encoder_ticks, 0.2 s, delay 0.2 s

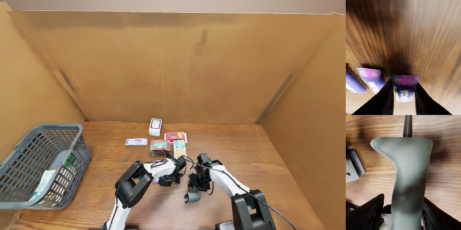R joints 13 87 48 -53 -22 18, 217 -135 70, -8 36 -93, -12 -93 -35, 49. L joints -44 121 78 -58 -19 43, 271 50 20, 11 35 -93, -99 -1 -12, 25. Camera -45 -14 913, 71 0 -71, 1 -100 1
2201,3033,2599,1443,1798,2248,49,1544,3420,2940,1385,1835,2536,25

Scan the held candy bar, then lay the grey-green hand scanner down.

2201,3033,2599,1443,1798,2248,42,1544,3420,2940,1385,1835,2536,39
